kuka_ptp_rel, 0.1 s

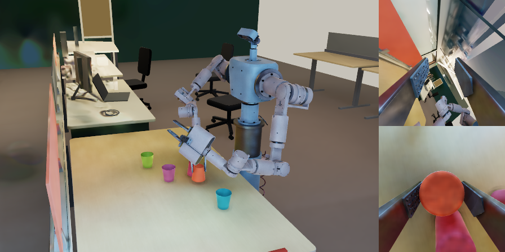R joints -40 105 25 -64 44 72 -11, 367 126 69, 10 43 -90, 97 -25 -1, 63. L joints -103 -75 82 -93 -122 57 15, 566 314 408, 54 -73 42, -50 13 86, 43. Camera 992 1674 932, -33 -88 -34, -94 35 0

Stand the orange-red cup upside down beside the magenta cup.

R: PTP_REL {A1 -0.09, A2 -0.12, A3 -0.07, A4 -0.04, A5 -0.01, A6 -0.08, A7 -0.01}
R: GRIP(45.5)
L: GRIP(43.7)
